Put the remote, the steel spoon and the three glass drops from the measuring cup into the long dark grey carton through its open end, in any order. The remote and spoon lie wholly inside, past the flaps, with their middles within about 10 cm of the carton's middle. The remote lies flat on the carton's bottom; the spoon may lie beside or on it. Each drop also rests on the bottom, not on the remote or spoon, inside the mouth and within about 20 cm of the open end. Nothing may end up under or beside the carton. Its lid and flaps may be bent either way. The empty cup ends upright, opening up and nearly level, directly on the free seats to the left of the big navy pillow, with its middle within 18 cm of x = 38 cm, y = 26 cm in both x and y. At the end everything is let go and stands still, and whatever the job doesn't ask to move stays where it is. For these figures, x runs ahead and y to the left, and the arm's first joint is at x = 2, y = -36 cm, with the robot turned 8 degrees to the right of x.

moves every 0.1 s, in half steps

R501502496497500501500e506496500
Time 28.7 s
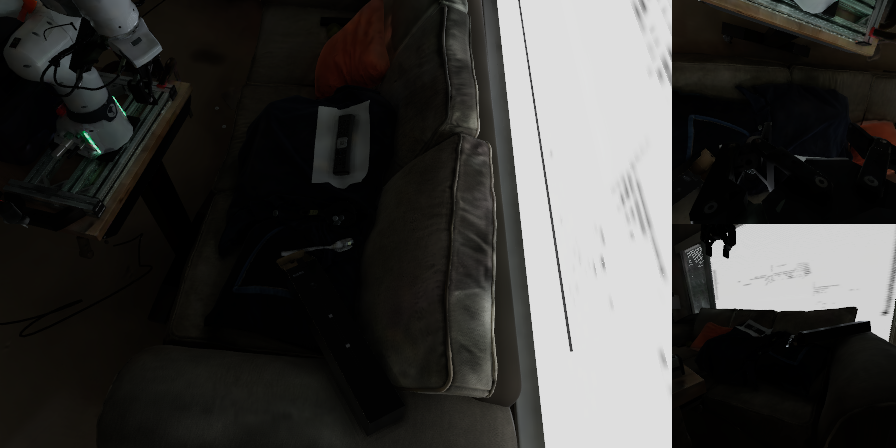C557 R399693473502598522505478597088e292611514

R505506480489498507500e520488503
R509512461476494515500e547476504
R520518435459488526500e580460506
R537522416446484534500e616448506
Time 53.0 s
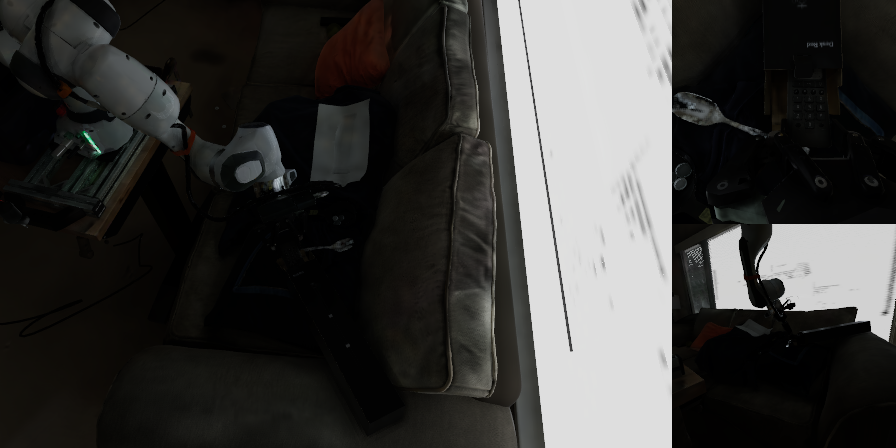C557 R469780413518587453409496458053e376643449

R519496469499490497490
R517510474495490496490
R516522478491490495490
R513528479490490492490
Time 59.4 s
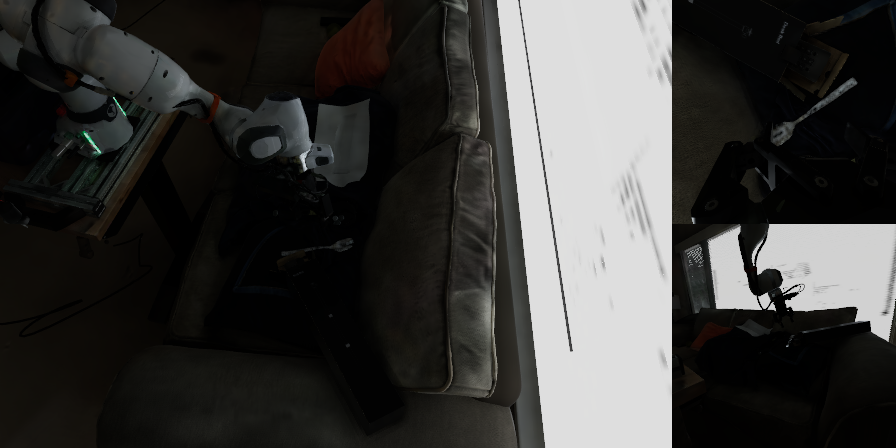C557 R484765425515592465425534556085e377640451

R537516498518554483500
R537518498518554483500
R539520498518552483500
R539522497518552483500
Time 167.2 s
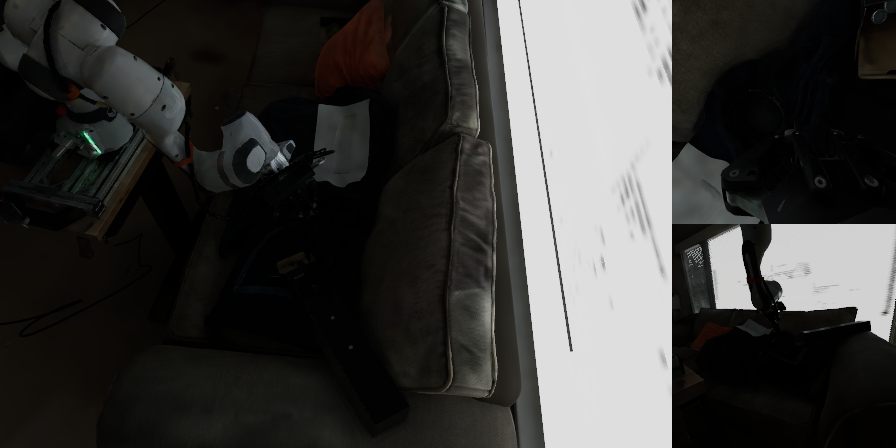C557 R484778441549584479420534451022e378645449

R526498522519494494500
R525498519519494494500
R525498519519492494500
R524498517519492494500
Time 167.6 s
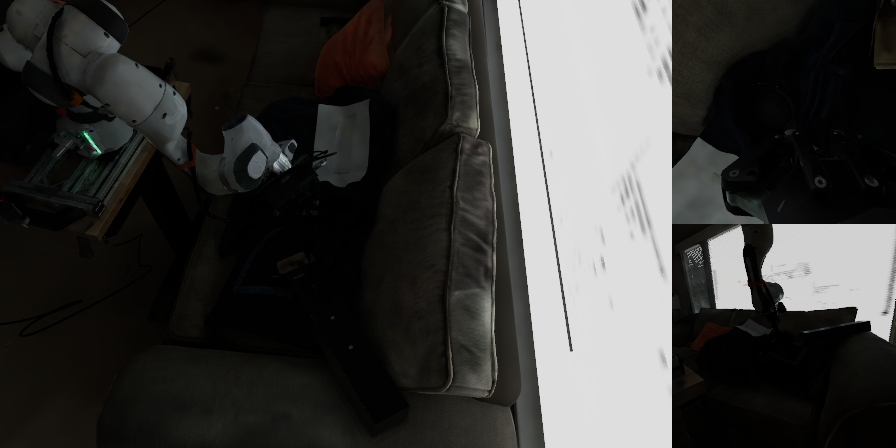C557 R486779445551585486421539452022e379647448

R521496513517494493500
R517496506512494496500
R513494500508496496500
R511492499506496496500
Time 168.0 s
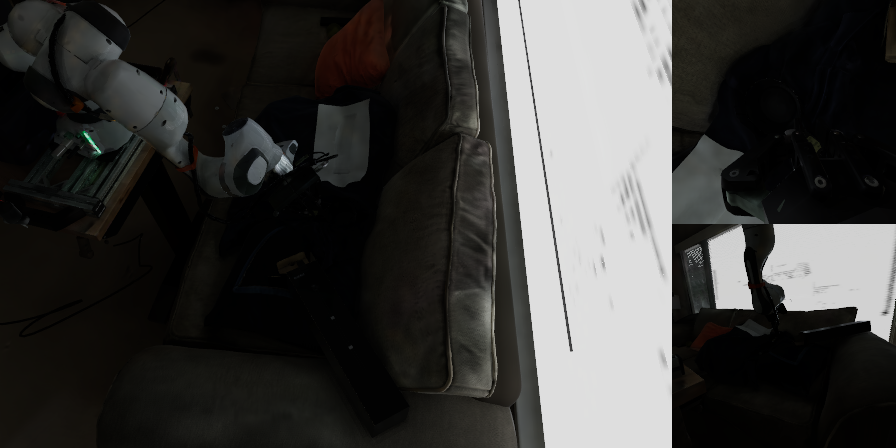C557 R487780446551585490422542453022e379649447

R509490499506496496500
R509490499506496496500
R508492496
R505496498
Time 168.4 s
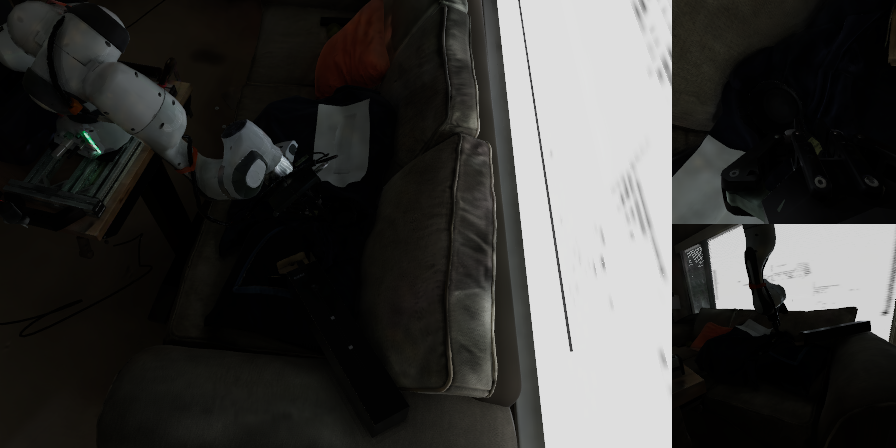C557 R488779445553585492423543453022e378650446

R504498501
R504498506
R502498505
hold
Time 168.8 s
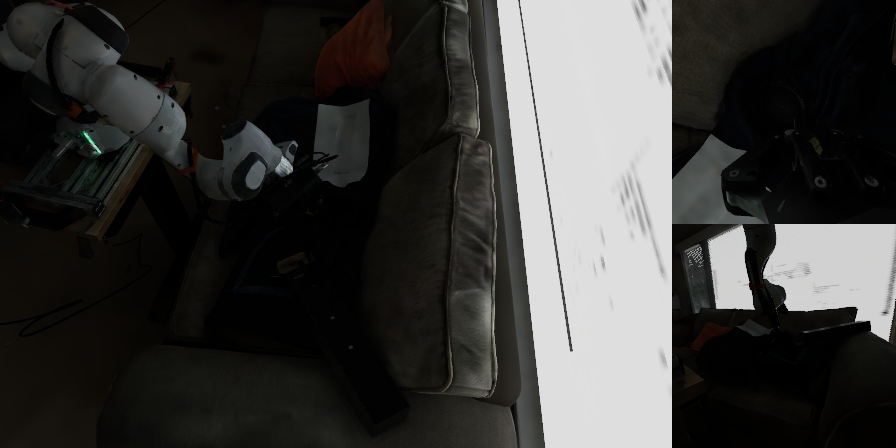C557 R489778446553584493424544453022e378651446

hold
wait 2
R508516496497498501500
R517530493495496502500
R516530495495496502500
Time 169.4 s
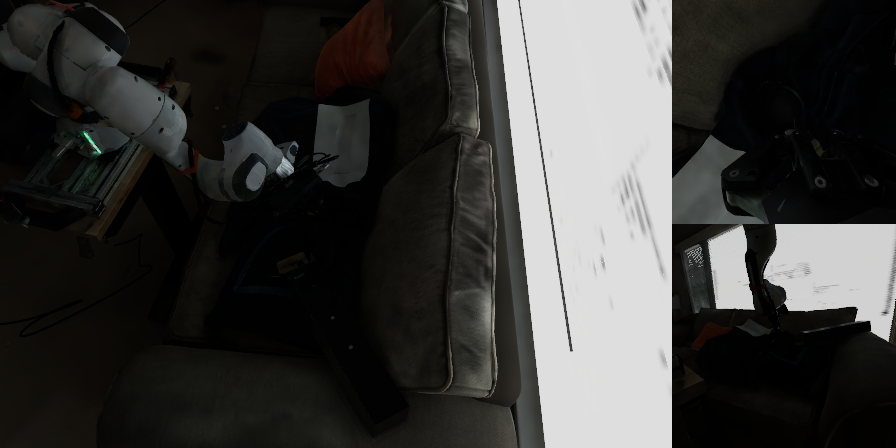C557 R490779446553584493424544452022e378652445

R521536494495496502500
R521538494
R520536492
R515530493
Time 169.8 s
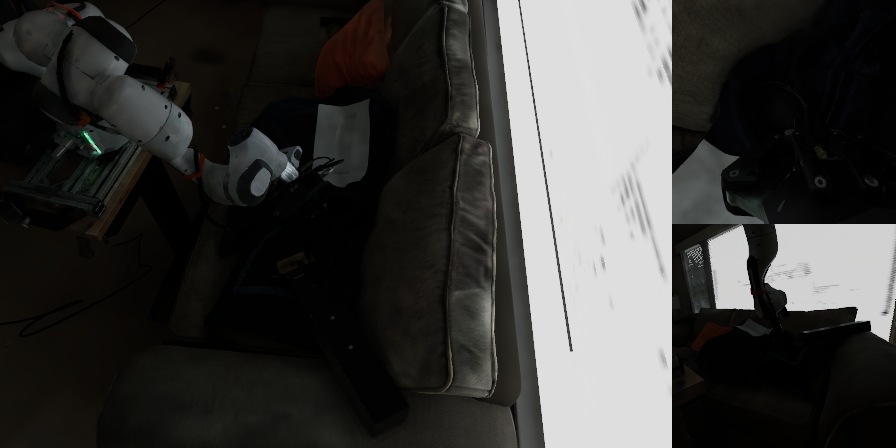C557 R492783445553584494425544451022e380656445

R513526492
R513524492
R513524494
R515524494
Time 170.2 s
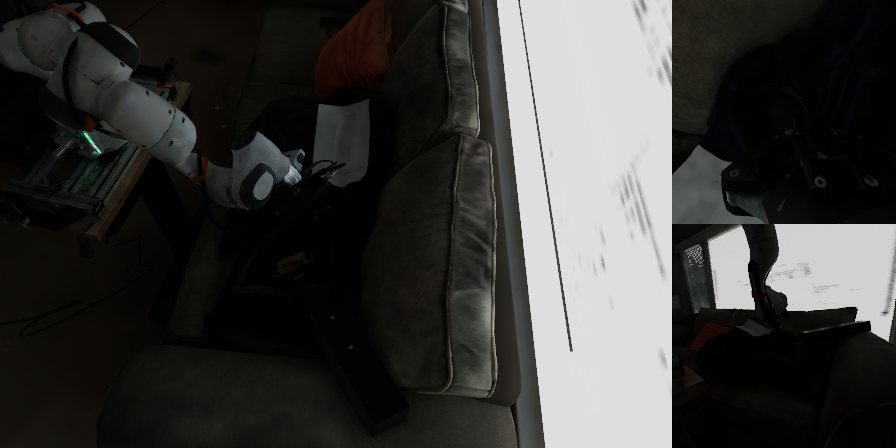C557 R493786445554584494425544451022e382659445

R514526496
R510522495
R508518496
R504512495
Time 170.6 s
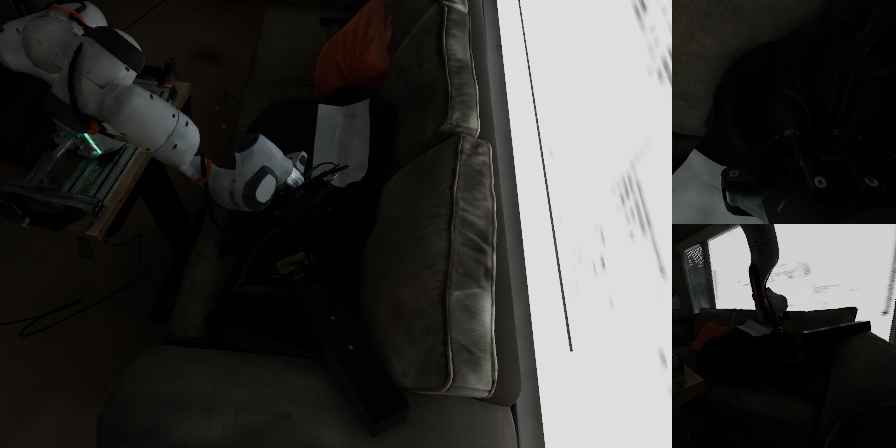C557 R495788445554584494425544451022e383661445

R502510494
R502508494
R501508496
R501506498
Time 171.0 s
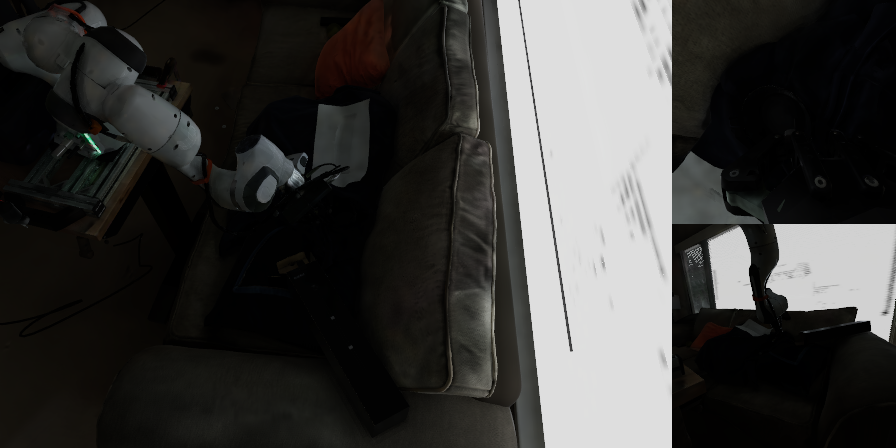C557 R495789445553584493425543450022e383662445

hold
hold
hold
R499498497498500499479
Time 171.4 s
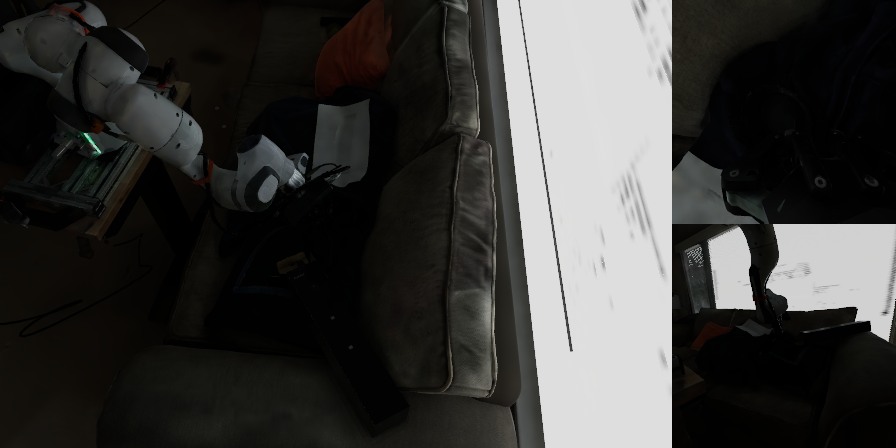C557 R495789445553585493425543450021e384662446

R499496497500502500479
R498496499500500500481
R502492505500500500492
R504492508
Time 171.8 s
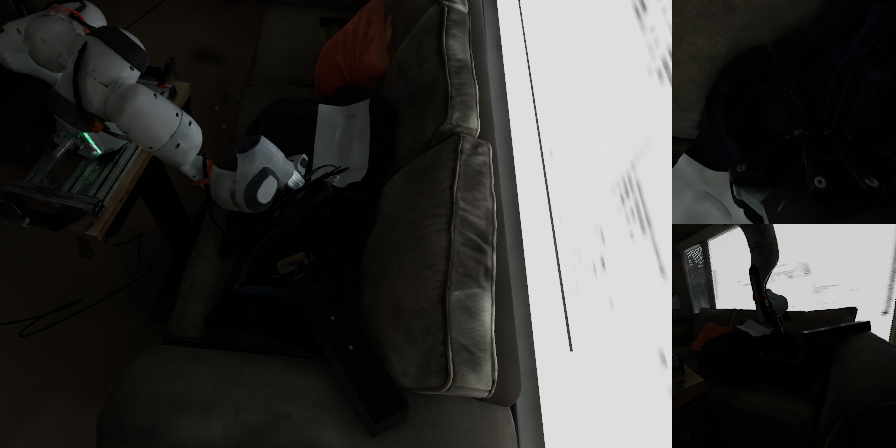C557 R495789444553585492425542449004e384662446

R502494507
R501496504
R497496501
R496496499
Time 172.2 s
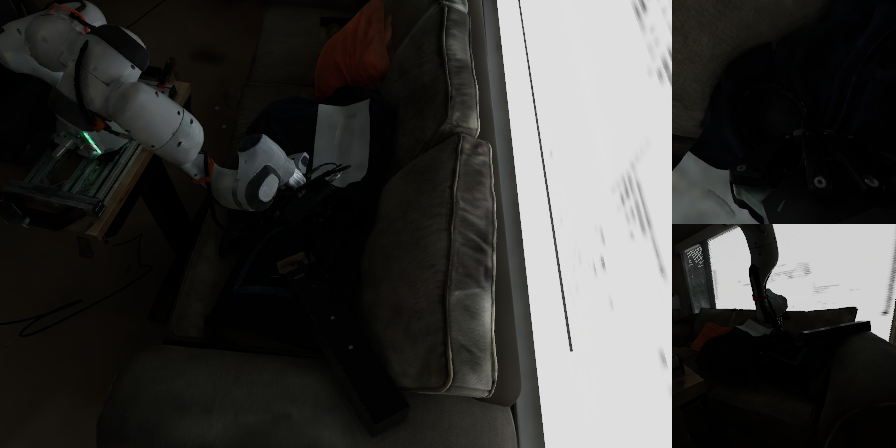C557 R495789445553585492425542449004e385661446

R496498499
R496498499
R494498498
R494498498
R494500500
R494500500
R494500500
R496500499
hold
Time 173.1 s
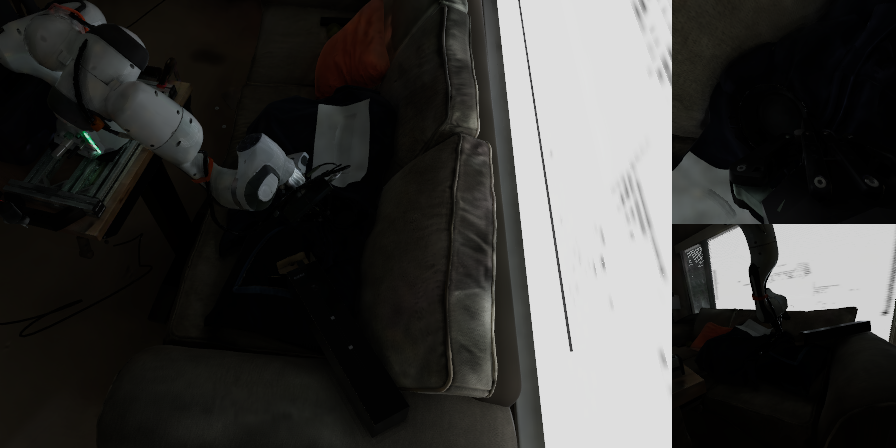C557 R495789445552585492425542450004e384661446

hold
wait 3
R493466502
R487434502
R477406511500496500497
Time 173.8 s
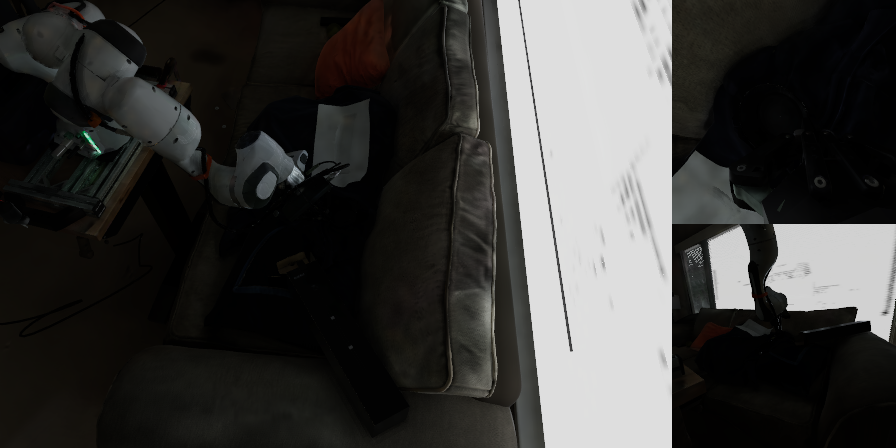C557 R494785444552585492424542451004e383657447

R468390521499494502497
R457404545499492504497
R449424563498490506497
R446440579498490506497
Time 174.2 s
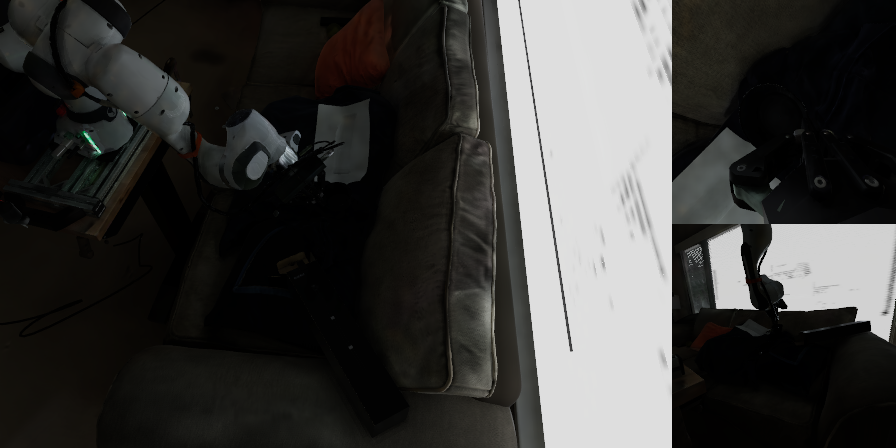C557 R490772450552585493425541448004e380644451

R460460562501494503497
R465468566499494502497
R464470568499494502497
R463470576499494502497
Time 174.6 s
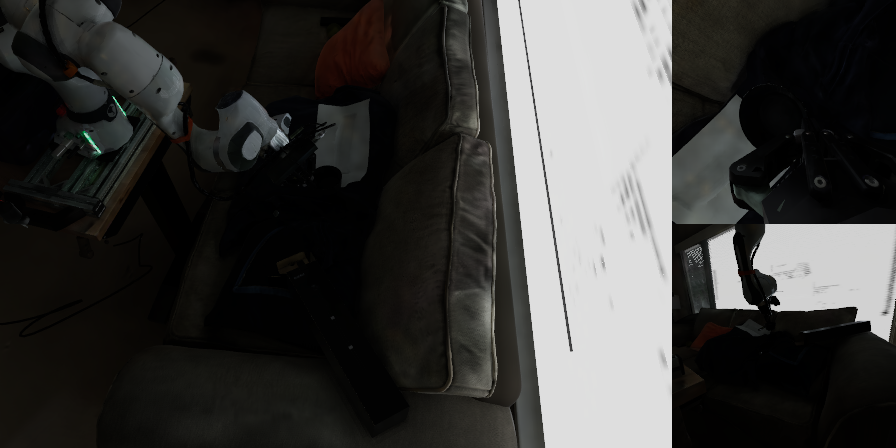C557 R484768461550587496426540446004e378636455

R474472559
R474468559496494501497
R472466562496494501497
R467464571496494501497
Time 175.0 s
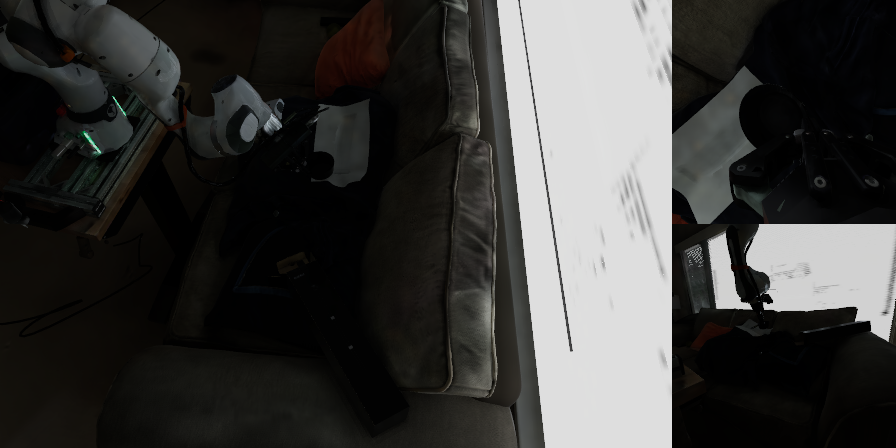C557 R479765471548588497427539444004e376631459

R477468555496496501497
R476468557496494501497
R477468562496494499497
R474466576496494499497
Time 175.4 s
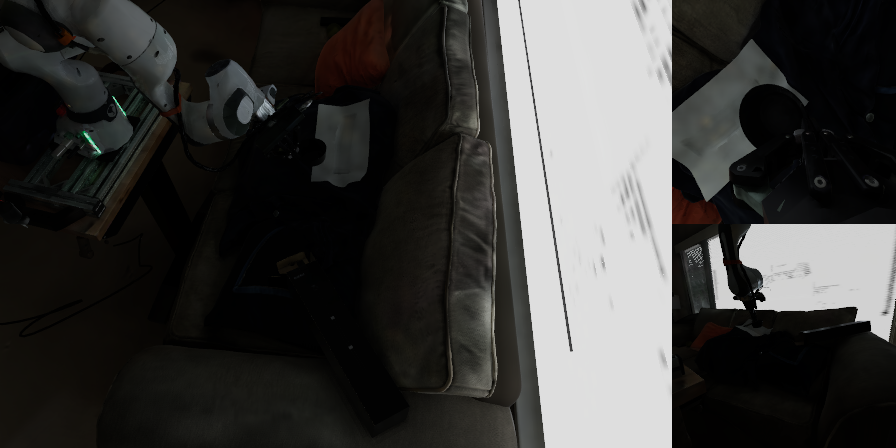C557 R473762481547588498427537442004e374626463

R484470558496494499497
R483472562496494499497
R484474566496494499497
R481476580496494499497
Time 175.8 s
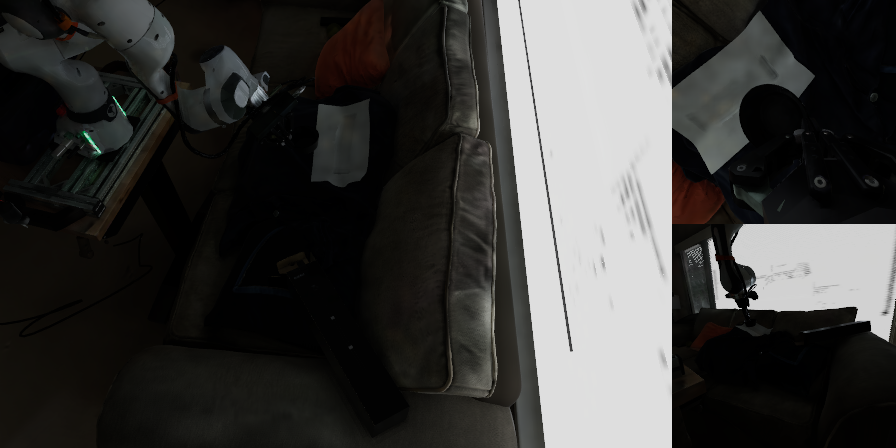C557 R468760491545589500428536440004e373622467

R491478564496494499497
R494480568496494499497
R494484572496494499497
R492486584496494499497
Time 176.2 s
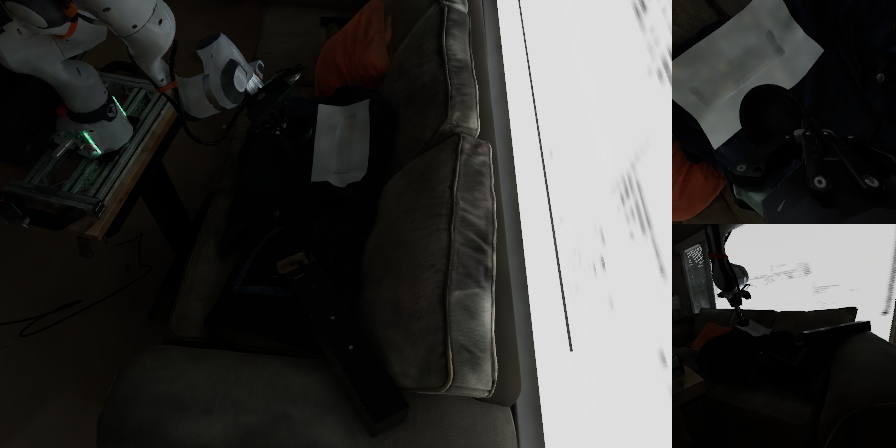C557 R464760502543590500430534438004e374619471

R498486567
R499488571499496497497
R499492576499496497497
R497496588499494497497
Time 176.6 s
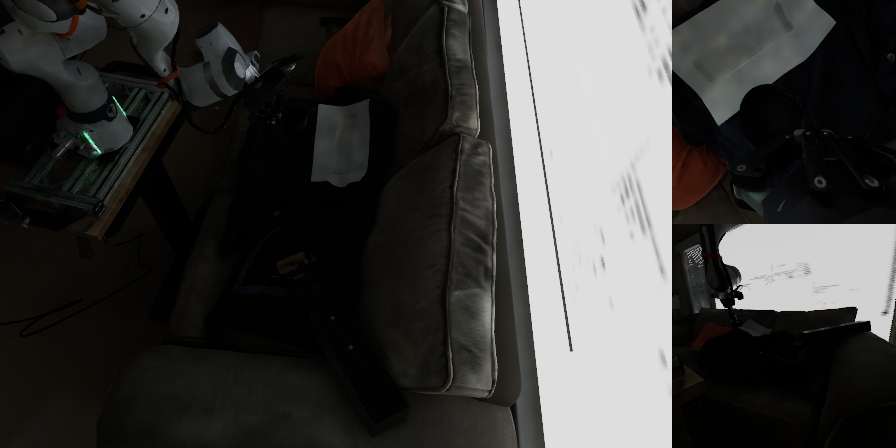C557 R460761512542591501430532436004e375618475

R505494572
R506496576499494497497
R506500580
R502504594501494498497
